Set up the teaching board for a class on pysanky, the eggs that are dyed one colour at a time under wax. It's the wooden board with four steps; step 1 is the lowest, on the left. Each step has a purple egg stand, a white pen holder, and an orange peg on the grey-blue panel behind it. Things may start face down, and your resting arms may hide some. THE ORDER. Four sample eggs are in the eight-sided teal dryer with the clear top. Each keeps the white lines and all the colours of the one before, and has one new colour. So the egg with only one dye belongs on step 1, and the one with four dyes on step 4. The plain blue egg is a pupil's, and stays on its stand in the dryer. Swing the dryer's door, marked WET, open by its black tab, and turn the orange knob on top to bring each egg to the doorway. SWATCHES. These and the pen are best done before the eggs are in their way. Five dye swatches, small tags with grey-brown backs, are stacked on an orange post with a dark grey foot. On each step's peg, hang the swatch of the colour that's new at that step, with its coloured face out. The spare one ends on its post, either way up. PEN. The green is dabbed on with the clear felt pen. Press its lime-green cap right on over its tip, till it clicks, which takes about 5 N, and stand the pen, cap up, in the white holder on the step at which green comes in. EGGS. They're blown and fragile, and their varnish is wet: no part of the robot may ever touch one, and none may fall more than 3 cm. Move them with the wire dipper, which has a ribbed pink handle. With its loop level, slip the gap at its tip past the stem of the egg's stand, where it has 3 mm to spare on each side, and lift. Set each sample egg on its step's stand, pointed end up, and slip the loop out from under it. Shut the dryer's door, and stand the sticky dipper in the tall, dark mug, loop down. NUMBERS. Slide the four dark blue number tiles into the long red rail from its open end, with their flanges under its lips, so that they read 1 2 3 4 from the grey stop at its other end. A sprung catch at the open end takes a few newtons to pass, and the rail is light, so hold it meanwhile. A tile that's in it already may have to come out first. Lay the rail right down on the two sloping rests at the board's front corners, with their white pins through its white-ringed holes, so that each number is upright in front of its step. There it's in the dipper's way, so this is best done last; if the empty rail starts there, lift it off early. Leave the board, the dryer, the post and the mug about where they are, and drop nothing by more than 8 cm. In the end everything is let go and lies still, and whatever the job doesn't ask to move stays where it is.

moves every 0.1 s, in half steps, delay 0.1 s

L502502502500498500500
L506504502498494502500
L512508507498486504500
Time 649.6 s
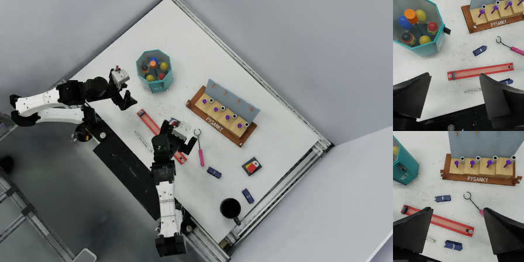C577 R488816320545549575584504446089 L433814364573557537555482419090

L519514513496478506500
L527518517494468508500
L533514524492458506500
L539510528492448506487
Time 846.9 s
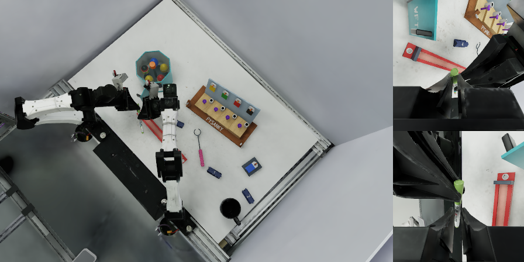C577 R437841343416552511551573545009 L436838355571567524571431483009

R501498490 L501494490496506500491
R500498492 L501494490496506500521
R500498492 L500494492496504500521
R500498494 L500494494498504500519
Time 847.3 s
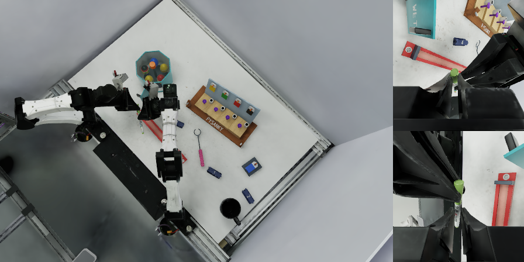C577 R437840342415551510549573548009 L436838354571567522570431483019

R504508494492504496492 L504490502
R506516496488504493492 L506486506
R506520496488504493492 L506488508
R506520496488504493492 L504490508
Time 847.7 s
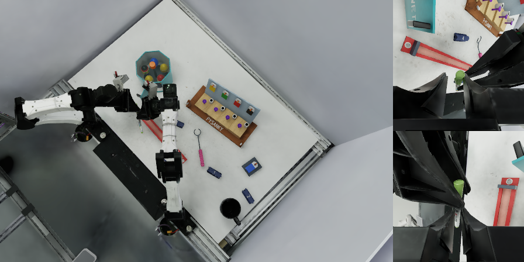C577 R437838342413548511547572551009 L435838352571568519571431483029

R506520496488504493492 L500490506
R506520498490504493492 L498490504
R504518500492504494492 L488484501
R504516502494504496492 L480480499
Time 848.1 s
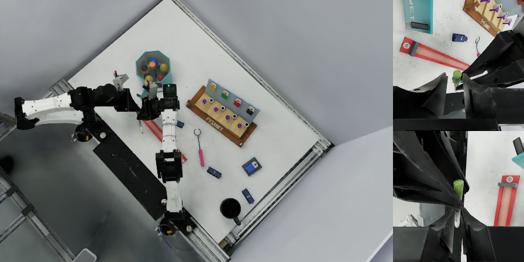C577 R437839342414550510548573549009 L436837353571568519570431483029

R502514502 L470478496
R500512500 L464474494
R500510500 L464476494
R500510500 L464482492
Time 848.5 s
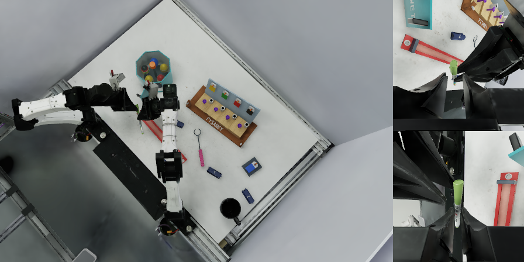C577 R437839342415552511550573547009 L433832352572566519569430483029

R500508500 L470490494502498506500
R500508500 L476498497502498508500
R508508500502500500492 L482504499502498506500
R514508503504502498492 L488504499
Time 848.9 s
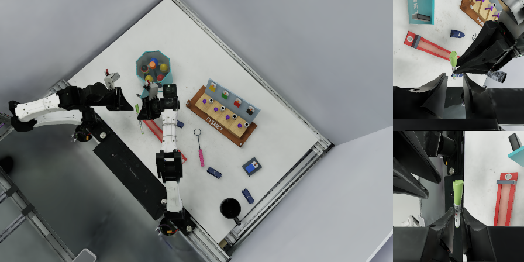C577 R437839342415552511550573547009 L429829351572566520569430483029

R536504506510506497492 L492504502
R556498511518510495492 L494504502
R579488514528516493492 L496504502
R593470519540518492492 L496502502
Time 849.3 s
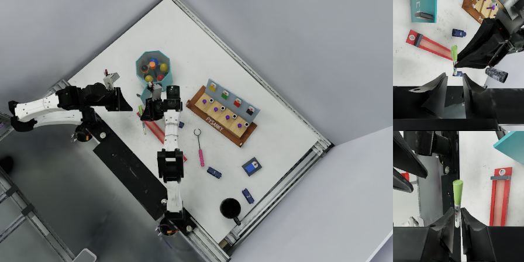C577 R442844342416553513552573544009 L428829351571567520570431483029

R579452520544514492492 L498502502
R577444526551512491492 L498504502
R577452526551512489492 L500504502
R581464520547512488492 L500504500
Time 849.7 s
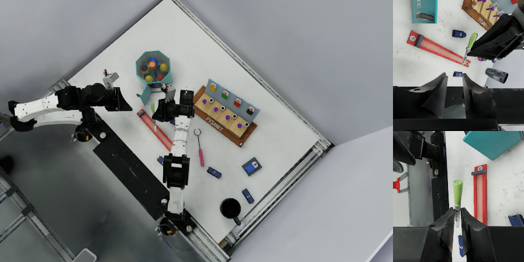C577 R455843344419552528559566547009 L428829351571567521570431482029

R593464523549514486492
R597460527551516487492 L500504500
R591458525551514485492
R591454525551514485492
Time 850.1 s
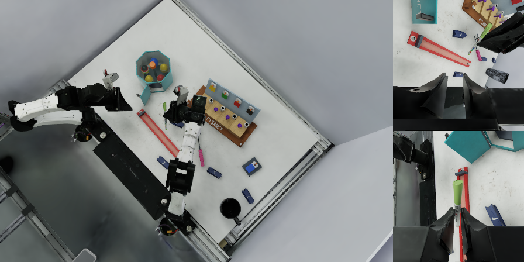C577 R468843346425550543566557549009 L428829351571567521570431482029

R591452527553514485492
R589452525551514485492
R591452525553514485492
R589446525553514485492
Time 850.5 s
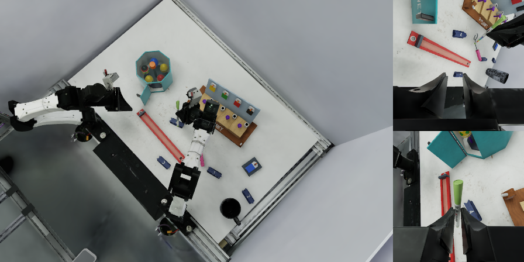C577 R483842348433545559574545550009 L428829351571567521570431482029

R585444524553512485492 L500504498
R585440524553512485492 L500504498
R587436524555512485492
R583436522553512487492
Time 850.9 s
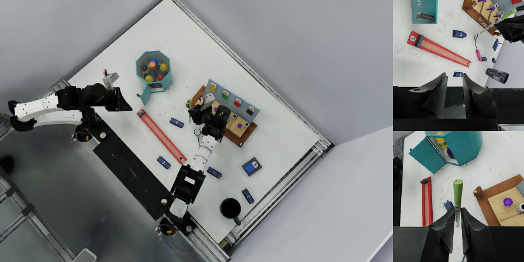C577 R497842351442538572581533548009 L428829351571567521570431482029

R585434522553512487492
R587432522553512487492
R583436522549512486492
R585448520547512486492
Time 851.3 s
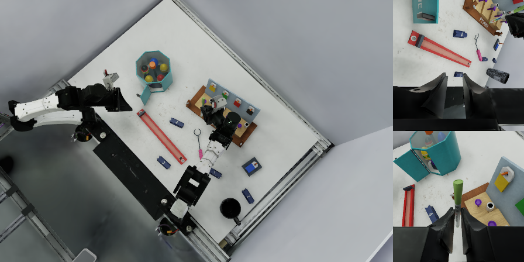C577 R511839354452526584587519545009 L428830351571567521570431482029

R587462521545512486492
R573478516539510490492
R567488513535510490492
R556488511533510490492
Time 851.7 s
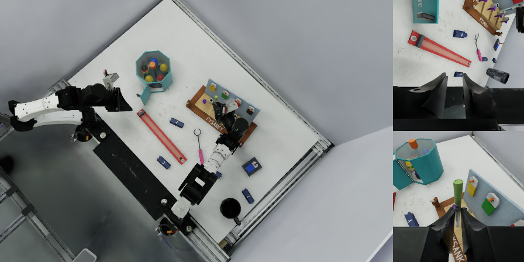C577 R523836357459514590591508540009 L428830351571567521570431482029

R546484510529508489492
R536492508524506491492
R530496506520504491492
R524502503516504493492
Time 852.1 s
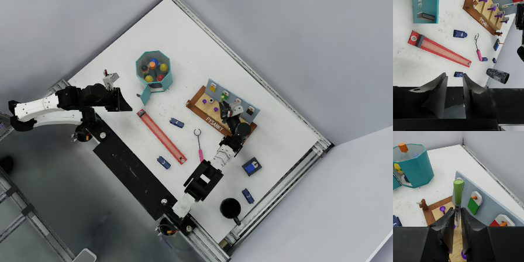C577 R531837358464504593593501536009 L428830351571567521570431482029

R518500501512502495492
R512502501510502495492
R508502500508502494492
R506508500506502496492
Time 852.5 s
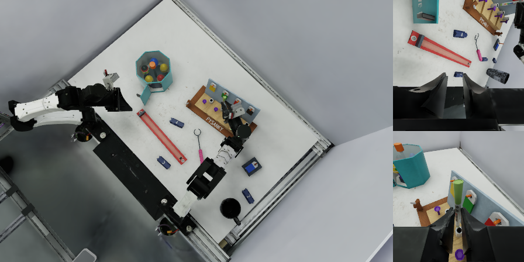C577 R533839359465500594594498535009 L428830351571567521570431482029

R504510498
R504510498
R504508498
R506504500
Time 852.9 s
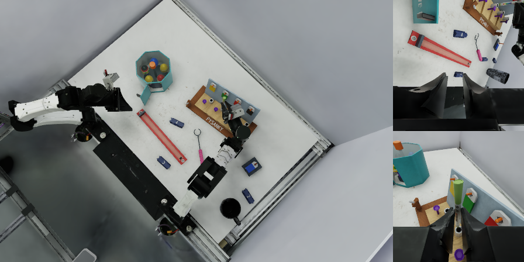C577 R533840359465499594594497535009 L428830351571567521570431482029

R506504500
R506502498
R504500498
R504498498
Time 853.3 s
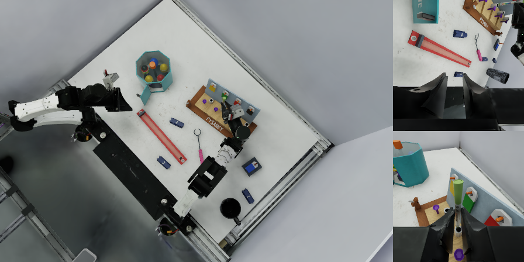C577 R533841359465499594594497535009 L428830351571567521570431482029

R506498498
R506498498
R504500500
R504500500
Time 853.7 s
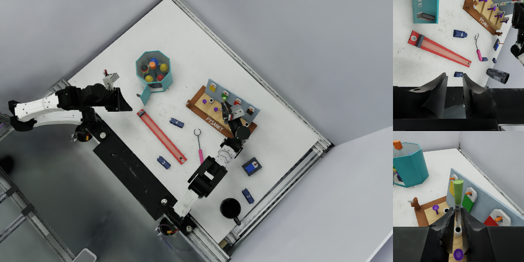C577 R534841359465499594594496535009 L428830351571567521570431482029

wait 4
R502502498
R504502494
R504502494
R502502494
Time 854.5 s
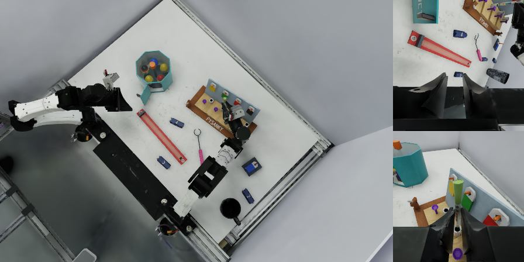C577 R534841359466498594594496534009 L428830351571567521570431482029

hold
hold
hold
hold
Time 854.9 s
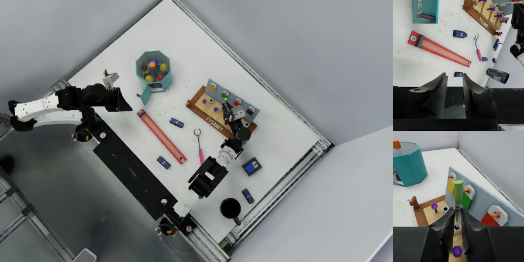C577 R535841358466499594594496534009 L428830351571567521570431482029

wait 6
R500502500
R500508500498500502492
R500514502
R500520502
R500524502496500504492
R500528502496500504492
R500526502496500504492
R500526502496500504492
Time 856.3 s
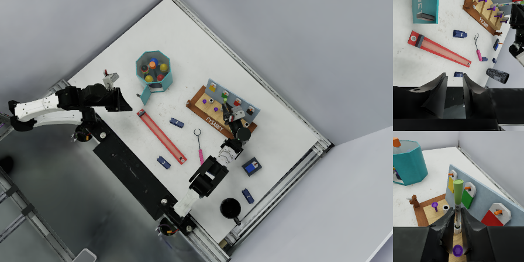C577 R534843358466499594594498534009 L428830351571567521570431482029

R500520502
R500514500
R500510500
R500508500
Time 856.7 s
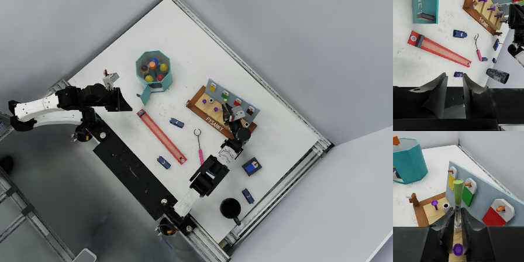C577 R534845358466500594594499534009 L428830351571567521570431482029

R500508500
R500508500
R500508500
R500508500
R500506500
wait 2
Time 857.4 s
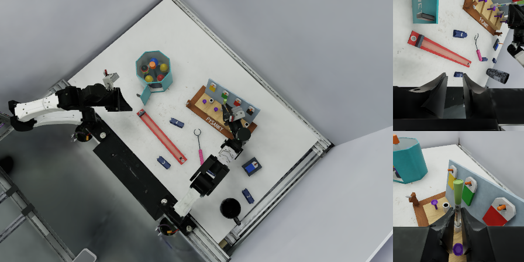C577 R534846358466500594594499534009 L428830351571567521570431482029

hold
R500504500 L502500498500502500500
R500504500 L506502496502504498500
R500508500 L516504491504512494500
R500512500 L525508487506518492500
R498516500 L537508480513530489500
R498516500502500498492 L547506472517538485500
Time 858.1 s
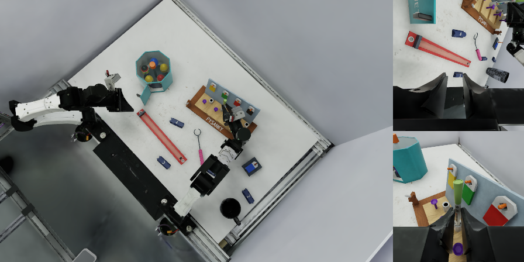C577 R535847358466500594594499534009 L430831351573566519568430480029

R498516500 L558508467521546483500
R498516500 L564508463523552479500
R498510500 L570506462525556475500
R498506500 L572502460528558471500
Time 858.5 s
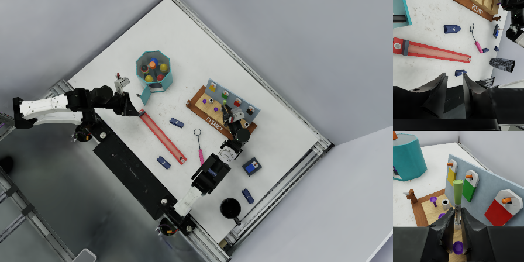C577 R534850358466500594594499534009 L437835347579561509560428464029

L572496458528560469500
L574492456528560467500
L572490456528560465500
L572492454528560465500
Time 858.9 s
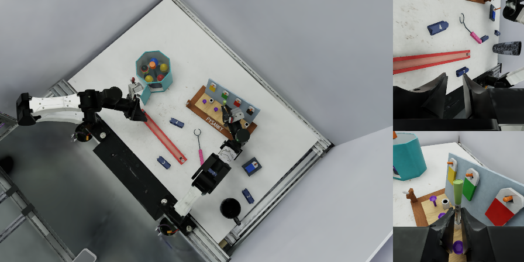C577 R534850358466500594594499534009 L447839342584555494542429444029

R498500502502500498524 L570492454528560465500
R500500502502500498524 L568488453528562463500
R500500502502500498522 L568488453528562461500
L568484453528562461500
